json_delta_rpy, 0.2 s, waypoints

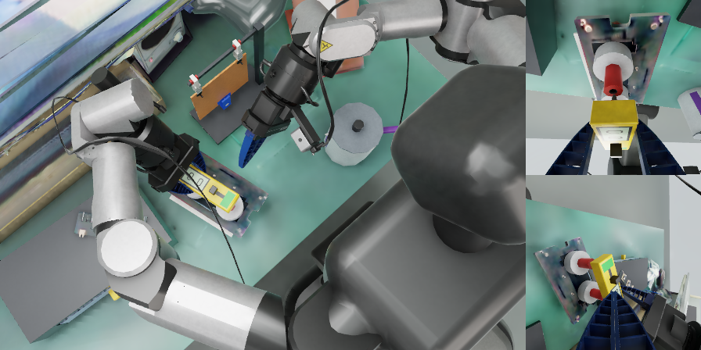R 309 98 263, -19 78 -59, 6 61 79, 0. L 355 189 192, -44 -13 -89, 28 -96 0, 44. Camera 124 212 1202, 14 -13 -98, -67 -74 0

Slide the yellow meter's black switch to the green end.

{"right": {"position": {"x": 2.8, "y": 13.3, "z": 3.1}, "rotation": {"roll": 0.3, "pitch": -7.4, "yaw": 6.4}}, "left": {"position": {"x": -0.6, "y": -0.3, "z": -0.8}, "rotation": {"roll": 0.2, "pitch": 0.1, "yaw": 0.1}, "grip": 0.00}}
